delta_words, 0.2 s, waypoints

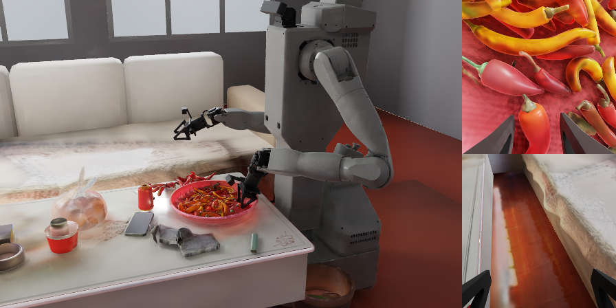R -262 702 2193, -91 42 -8, -9 0 100, 89. L 43 858 1765, -39 92 5, -21 -14 97, 41. Camera 886, 0 34 94, 100 0 0

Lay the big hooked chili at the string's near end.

R right 0 tipaway 0 close 1 L right 0 tipaway 0 close 6
